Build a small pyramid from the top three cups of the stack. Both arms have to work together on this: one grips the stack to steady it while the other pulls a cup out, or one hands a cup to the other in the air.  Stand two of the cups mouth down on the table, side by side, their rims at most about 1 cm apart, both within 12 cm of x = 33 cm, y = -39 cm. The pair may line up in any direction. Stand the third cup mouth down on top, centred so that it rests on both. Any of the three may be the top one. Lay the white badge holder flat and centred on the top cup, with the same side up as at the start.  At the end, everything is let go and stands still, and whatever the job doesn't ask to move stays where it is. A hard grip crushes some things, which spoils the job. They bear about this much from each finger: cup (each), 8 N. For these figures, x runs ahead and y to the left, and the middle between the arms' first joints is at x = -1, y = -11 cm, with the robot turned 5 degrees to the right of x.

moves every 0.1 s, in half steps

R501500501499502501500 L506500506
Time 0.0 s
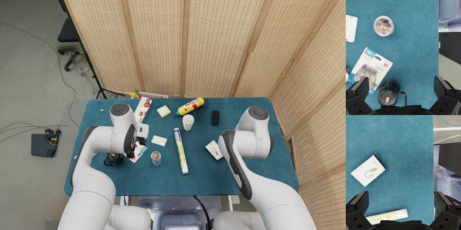C556 R570732351499600500493500400085e565650233 L449735358499600498492498400085e440649241

R504502504497504503500 L511500511
R508504511491508508500 L527500527
R512508519487514515500 L542502540
R517512526480520522500 L562504557
R519516531476524527500 L575508572
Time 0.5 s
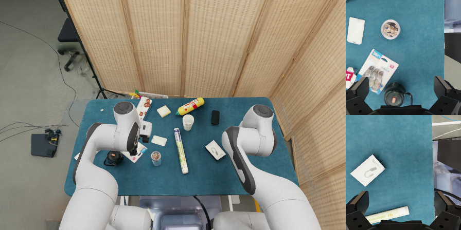C556 R572733353493600497488496401085e566648237 L453734362499600502492502400085e441648244

R517516531474522525500 L571512570493498498500
R518516536474524525500 L573516574493498498500
R515516536473524527500 L573516577493498498500
R517514534473524527500 L573514577494496497500
R518514536473524527500 L577512579494496497500
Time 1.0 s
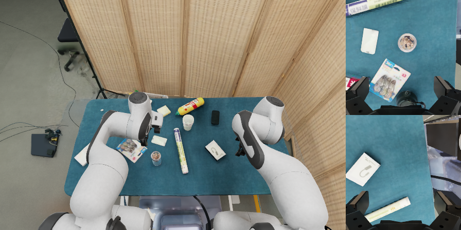C556 R575735357478597486477481404085e569643252 L465734374498600502492502400085e443644258

R518514536471526528500 L580512579494498497500
R518512536473524527500 L577512576494498497500
R518512536473524527500 L578512577493498496500
R518512538474526528500 L578514580494496497500
R517512537474524528500 L577514579494496497500
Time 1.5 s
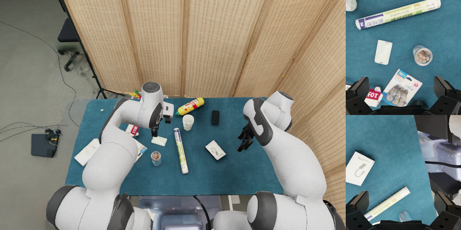C556 R579737362461589477468464412085e571642268 L477734386499600502492501400085e445642273

R518512538474524528500 L578516580494498497500
R519512540474526528500 L578516580496498499500
R518512538476524527500 L574516579
R521512538476524527500 L573524580
R519512537474524528500 L571532582
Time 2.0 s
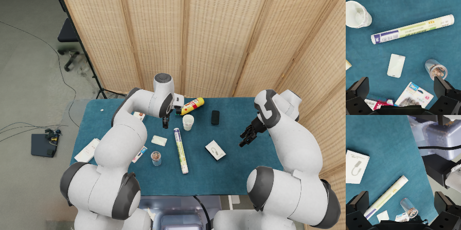C556 R582739368445579473463448423085e575643283 L490734398501600501493501400085e449643288

R518510538474524528500 L568540581
R519510540476524527500 L567550580
R519510540477522525500 L567560580
R519510540477522525500 L565564579
R515506533480518520500 L553556566
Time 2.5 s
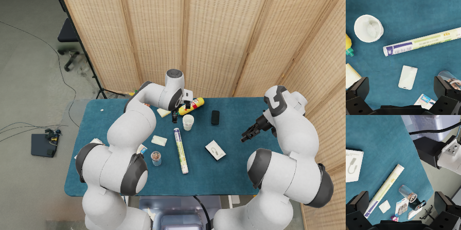C556 R585741373431567472462434435085e579647296 L501742410501600500493500400085e452647304

R517506531480518520500 L550558563
R514504531481518521500 L550562563
R515504533480520522500 L554568567
R515504527484516518500 L546560556
R517506528483518520500 L547566557
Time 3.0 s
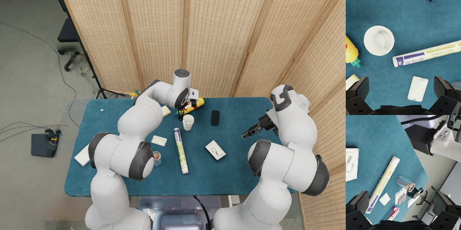C556 R588742376423557473464424445085e582651305 L510751418501600500493500400085e456654316

R517506531481520524500 L547572557
R519506534480522525500 L550578560
R519508531483518522500 L542568551
R524510536478520524500 L539576551500496503500
R524510541476524529500 L536582551
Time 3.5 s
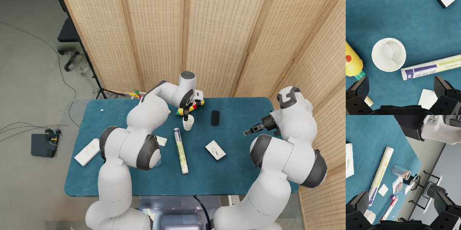C556 R590744381413544477468415458085e587657312 L517762425502600499493499400085e460661326

R522508537478520524500 L529570544
R528512540477524528500 L522566537
R531512546473526532500 L515562530
R533512551468530536500 L510548524
R538514550468530536500 L504536518
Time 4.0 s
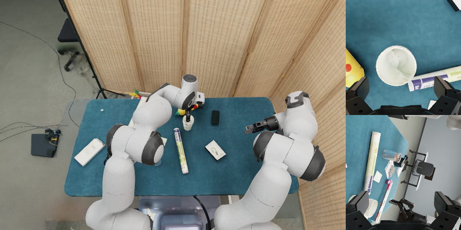C556 R594745387404526487477405476085e594665320 L520772429502600498494499400085e463667332

R531514540477522528500 L504524516
R526512536480518525500 L503516514
R522504534483518525500 L501514513
R518500533483516525500 L501514513
R515498527486514520500 L501514513
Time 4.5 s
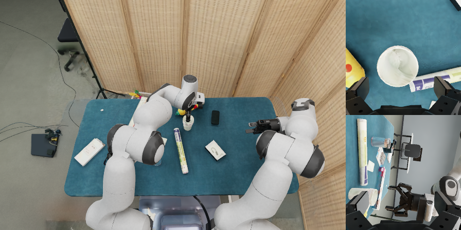C556 R598748392401512497488401490085e600673324 L520773430501600499494499400085e463668333

R515500524487512518500 L503514511
R515498524488512517500 L504512507
R515498524488512520500 L501508504
R514498520491510517500
R512500519493508515500
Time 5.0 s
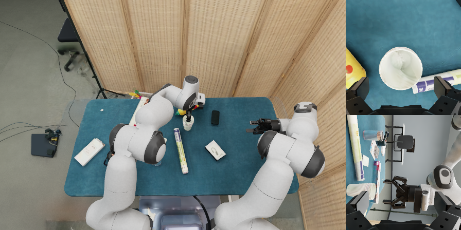C556 R600749395400506503494400497085e602675325 L521775431500600499494499400085e464670334

R512500519491508514500 L497496500
R510498516493506513500 L499496499
R510496513496504510500 L499496496
R507496510498502510500 L499498496
R507494510498502510500 L499498496
R507494510498502510500 L499498496
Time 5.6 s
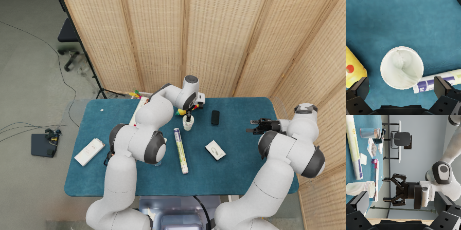C556 R600749396400503506497400499085e603676326 L521774431500600500495500400085e464670334

R507496510498502507500 L499498496
R507498507498500507500 L499498496
R506500506 L499498496
R503500503 L499498496
L499498496
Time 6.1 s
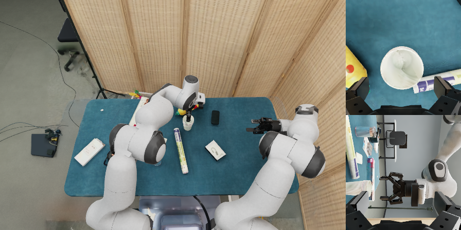C556 R601749397400499506501400500085e605679326 L521774431500600500495500400085e464670334

L499498496
L499498496
L499498496
L499498496
L499498496
L499498496
L499498496
L499498496
L499510496500498500500
L500522497500496500500
L501534499500492500500
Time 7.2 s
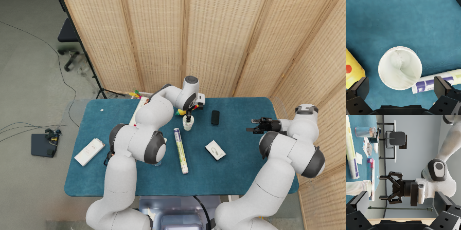C556 R601749397400499506501400500085e605679326 L521775430500600499495499400085e464670334

L504540501501490499500
L507542507501490499500
L508542511504490499500
L508540514504492499500
L508536517504494499500
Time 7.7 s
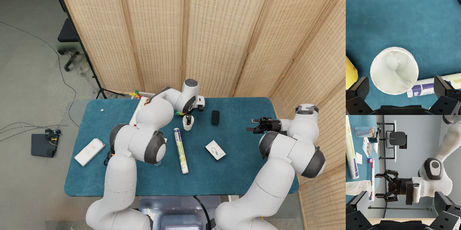C556 R601748397400499506501400500085e605679326 L520780428500600498500498400085e464670334

L507536518504494499500
L508536520504494499500
L508538520504494499500
L510534519503494500500
L510528519
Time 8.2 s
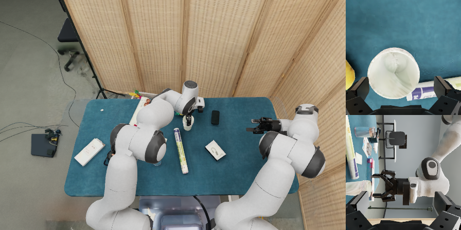C556 R601748397400499506501400500085e605679326 L520783428500600498503498400085e465672335

L510522519
L510518521
L510518521
L508516520
L508514517
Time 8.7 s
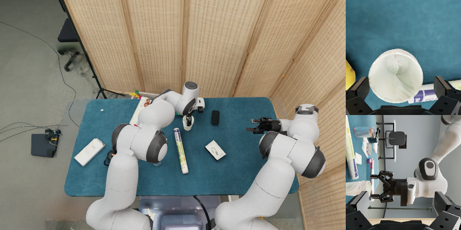C556 R601748397400499506501400500085e605678326 L521785429500600499504499400085e466673336

L507508513
L503502509
L501498504
L500494500
L497494497
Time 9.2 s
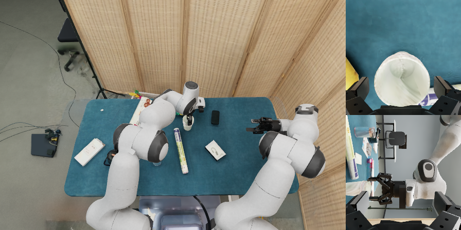C556 R601748397400499506501400500085e605678326 L522786431500600500504500400085e466675337

L497496494
L497498494
L497498494
L497498494
L497498494
L497498494
L497498494
L497498494500500500486
L497498494500500500486
L497498494500500500487
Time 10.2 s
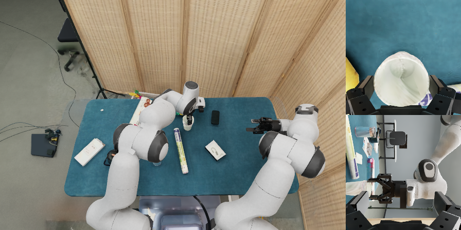C556 R601748397400499506501400500085e605678326 L522786431500600500504500400071e466674337

L497498494
L497498494
L497498494
L497496494
L499494496
L499480499
L500468500
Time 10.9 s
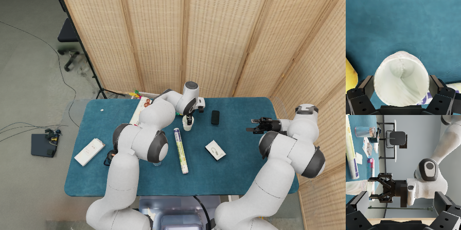C556 R601749397400499506501400500085e605678326 L522785431500600500504500400071e466673336

L499440501
L500418500
L500402500
L504394501
L507406502
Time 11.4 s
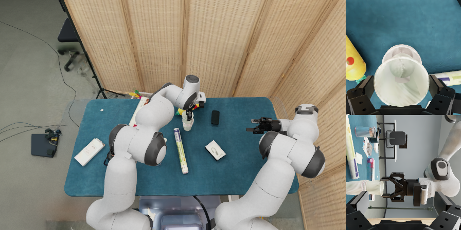C556 R601749397400499506501400500085e605678326 L520770430498600501504501400071e465668332

L514408500497500491500
L520410497496502484500
L520436500496502484500
L523446495496504476500
L527452490495504469500
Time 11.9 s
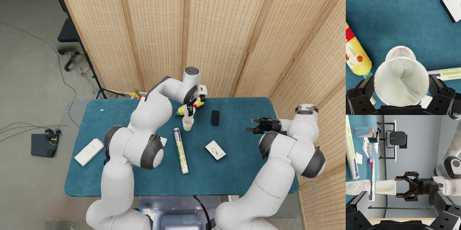C556 R601749397400499506501400500085e605678326 L522756429504600501505501400071e462662327

L536466479495506458500
L539474474498506449500
L539486468501506443500
L537492464501504441500
L536494462502504442500
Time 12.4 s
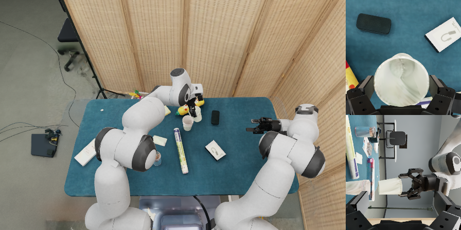C556 R601749397400499506501400500085e605678326 L530752424535594498502497400071e456658323

L536494462502502442500
L536492465504502443500
L536490468504502443500
R497500500 L534488469504502443500
R497500500 L534486472504502443500
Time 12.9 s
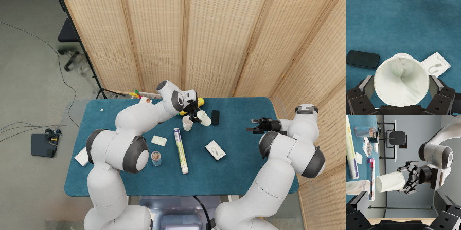C556 R601749397400499506501400500085e605678326 L538752415566575495498495400071e451655321

R487502501 L534484475506500444500
R479502501 L536484479506498444500
R466500502 L537486481505498442500
R455498502 L538486479504500441500
R445494504 L540486484502502439500
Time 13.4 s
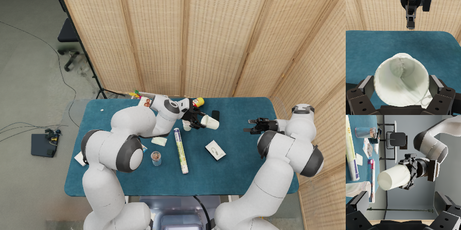C556 R597750397400499505501400500085e603677327 L544751406587549495496497400071e446655322

R439492503 L541486491502502439500
R453490504 L531488506503498452500
R458490505 L531488512503498455500
R463490505 L530484513502496456500
R467490507 L528482512502496456500
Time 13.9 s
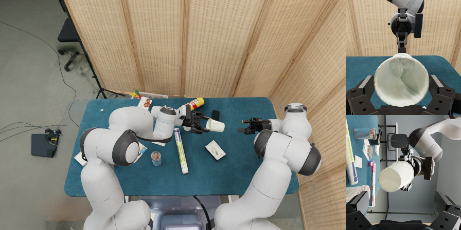C556 R588750397400501504499400501085e598674326 L550751400596526492493497400071e442659327

R474490508 L521484519502496465500
R476490510501506501500 L517484520503494469500
R477490511501506501500 L515482524503494469500
R477488511501506501500 L517480523503494469500
R477488511501506504500 L515482521505494470500
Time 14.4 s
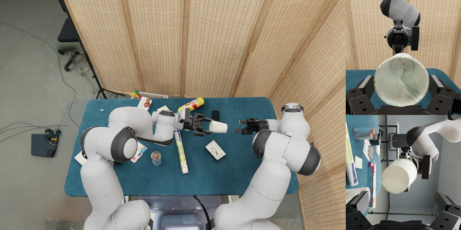C556 R584751397400502504498400501085e597672326 L552751397599513491491497400071e440663331

R479488512501506504500 L515484524505492470500
R479488512501506504500 L514484526503492472500
R484488515501506504500 L510486527502492476500
R487488515501506504500 L505486531503492480500
R493488515501506504500 L502484534503492483500
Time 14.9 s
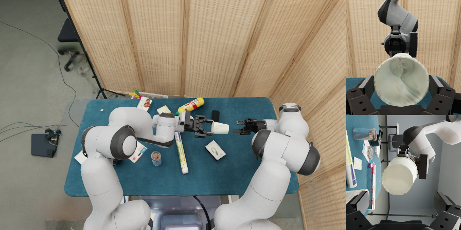C556 R582751396400502503498400501085e596671325 L554751396599506490490497401071e439665334

R496488516501506504500 L502482537504492484500
R496488516501506504500 L502482537504490484500
R496488516501506504500 L502482537503490486500
R497488514501506504500 L502486534503492489500
R498490510 L503492525502496490500
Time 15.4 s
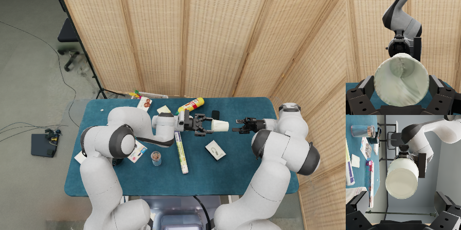C556 R581750398400500505500400499085e595671325 L554749399600502493493499400071e438666335

R501494504 L504496518500498494500
R504496501 L506500509
R506498500 L504500501
R504498501 L503500497
L500498494
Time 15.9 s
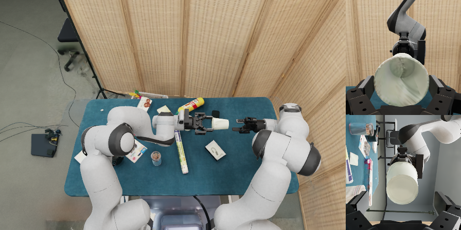C556 R581749398400500506500400499085e596670325 L554749401600499494494499400071e437669337

L500500494
L499500496
L499500496
L499500496
L499500496
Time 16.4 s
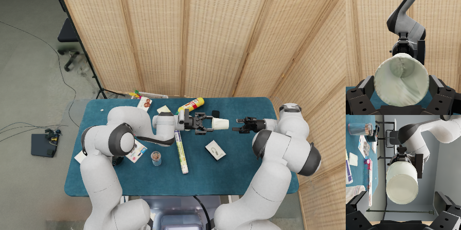C556 R581749398400499506501400500085e596670325 L554749401600499494494499400071e437669337

L499500496
L499500496
R496500501 L499500496
R490500501 L499500496
R476500501 L499500496
R460500502 L499502496
R441500502 L499504496
R424500502 L497506497
R417500500499500499469 L497504500
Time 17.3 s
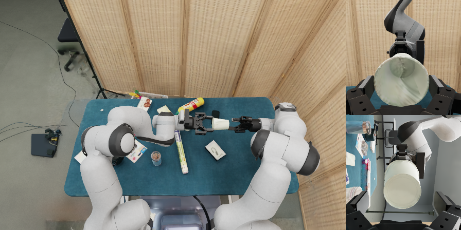C556 R573749400400499506501400500084e593669324 L554749400600500494494500400071e437668336

R422500498500500497469 L497504500
R443500496500500497472
R459498495500500497486
R468498495
R475500497
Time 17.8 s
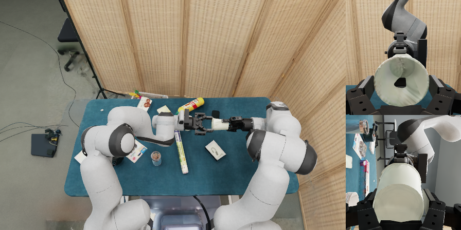C556 R564749400400500505500400500054e589666323 L554749400600500494494499400071e437668336

R477502497
R476502498
R475502497
R476500498
R475500497
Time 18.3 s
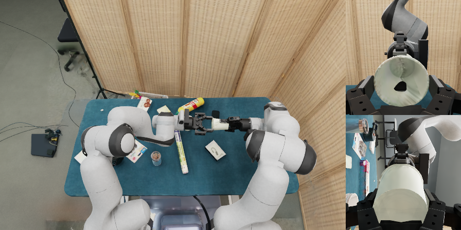C556 R561749400400500506500400501054e588665323 L554749400600500494494499400071e437668336

R473498498
R475498497
R477496497
R477496497
R480496497
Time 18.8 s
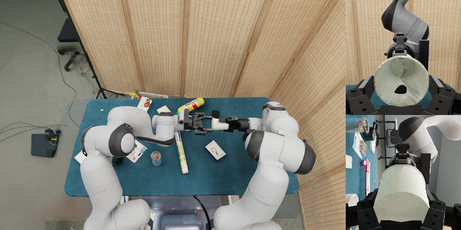C556 R560749401400500506500400501054e587665322 L554749400600500494494499400071e437668336

R482494496
R482494496
R482494496
R482494496
R482494496
R483494494 L504498499
R486494494 L504498499
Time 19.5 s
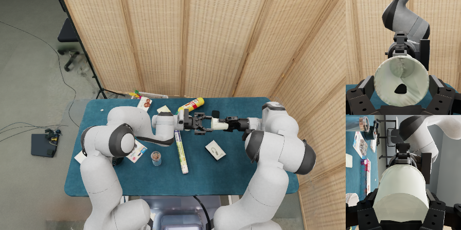C556 R559749401400501507499400501054e587664322 L554749401600500494494499400071e437668336

R486494494 L506498497
R487494493 L506498497
R487496493 L506500497
R487496493 L506500497
R487496493 L506500497
R487496493 L506500497
R487496493 L506500497
R487496493 L506500497
R487496493 L506500497
R492496494 L503500497501500499514
R497498497 L501500499501500499514
L501500499501500499513
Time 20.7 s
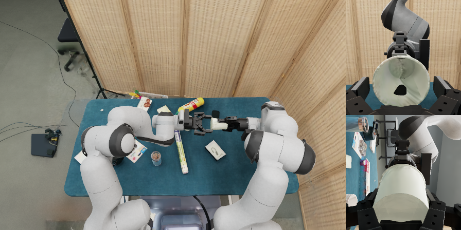C556 R557749401400501506499400500054e587664322 L554749400600500494494499400084e437668336

R506500500
R513502499 L496500504
R518502499 L494500506
R524502499 L487500507
R530502499 L482500507
R545502498 L466500508
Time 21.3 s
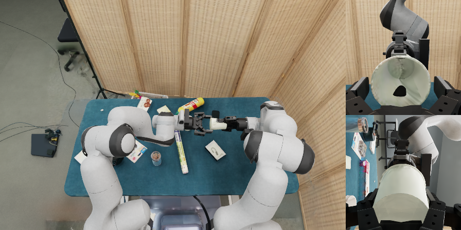C556 R557749401400501506499400500054e586664322 L554749400600501494494499400085e437667336

R558502496 L453500506
R567504494 L446498502
R568506492500498497500 L445496498501502501500
R561510485500496489500 L452496497501504510500
R550514477499492482500 L462496498503506517500
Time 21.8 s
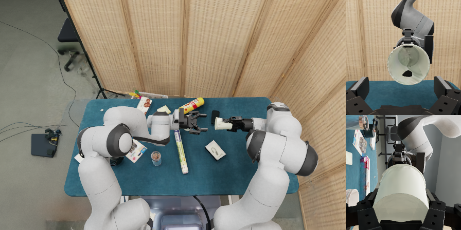C556 R565748400400501509499400500054e588663321 L546750404600501497497499400085e435666334

R543514464499490470500 L469494502501506530500
R540512452499492459500 L472496508501504541500
R542510443499492448500 L472498517502504551500
R540508433499494442500 L470500521502502557500
R538506427497494439500 L470500526502502559500
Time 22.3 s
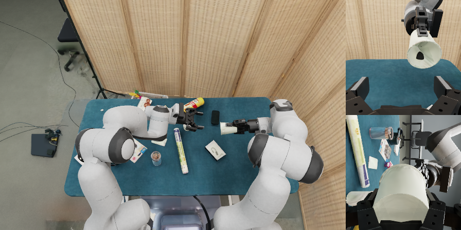C556 R571750393404526506474403500054e585657312 L541751407596527497497498400085e439660327

R536504423498496438500 L471498534502500559500
R536506423498496438500 L471498536502500559500
R539508423497496439500 L473500538501500558500
R539508423498496441500 L471502539501500558500
R543508424498496441500 L470504541501498555500
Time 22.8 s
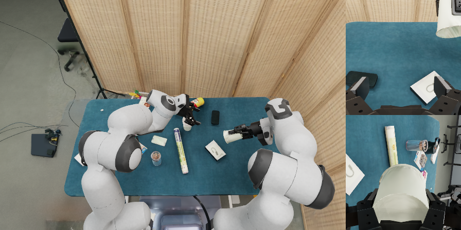C556 R576750381419559503441419500054e578646293 L536750413579561497498498400085e446655320

R545512426499496439500 L471506542501498555500
R546516427499496439500 L470508543501498555500
R545530428499496439500 L470506543501498555500
R543544430499496439500 L470506543501496555500
R540562435499496442500 L471512542501498552500
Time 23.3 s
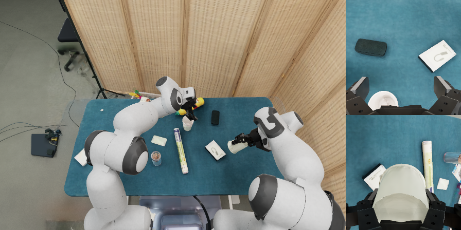C556 R582755369445584502416445500054e573642274 L530750420553585500501499400085e451655319

R540574441499496445500 L473520538498498549500
R537566452501496455500 L477524534497500540500
R539570457501496458500 L480540537495500538500
R543572458499494456500 L478558541497500540500
R543570461499494456500 L480566542495498538500
